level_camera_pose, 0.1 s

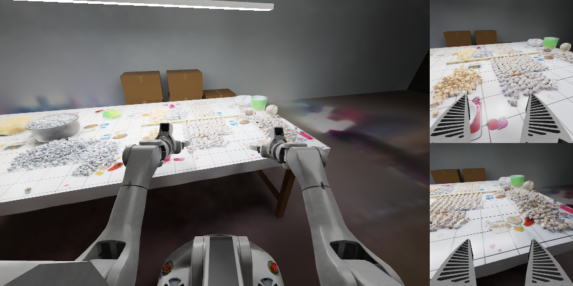R 244 465 746, -2 47 88, 100 2 1, 119. L -190 439 752, 3 42 91, 100 0 -3, 119. Base. Camera 558, 0 51 86, 100 0 0
R561616436498547588600502501119 L453610438503542591600500497119 B500500500

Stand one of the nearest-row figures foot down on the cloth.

B507507491
